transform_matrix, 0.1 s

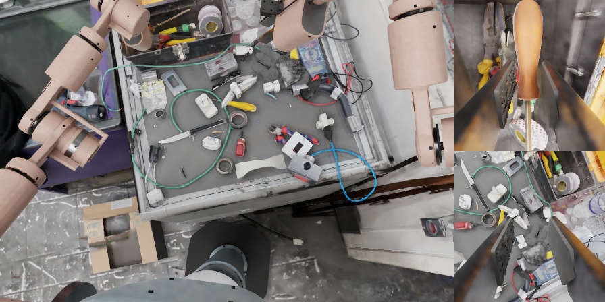R 626 -64 308, 17 44 -88, 99 -6 16, 32. L 737 289 108, 39 6 -92, 87 31 39, 23. Camera 187 -58 949, 23 7 -97, 12 -99 -5
right matrix: -0.019 0.986 0.166 0.626 0.896 -0.056 0.440 -0.064 0.443 0.157 -0.883 0.308; gripper: 0.032
left matrix: -0.304 0.868 0.394 0.737 0.950 0.305 0.061 0.289 -0.067 0.393 -0.917 0.108; gripper: 0.023

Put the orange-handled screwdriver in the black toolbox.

right matrix: -0.018 0.988 0.155 0.624 0.899 -0.052 0.434 -0.061 0.437 0.147 -0.887 0.307
left matrix: -0.301 0.867 0.398 0.739 0.951 0.302 0.063 0.292 -0.066 0.397 -0.915 0.094; gripper: 0.000
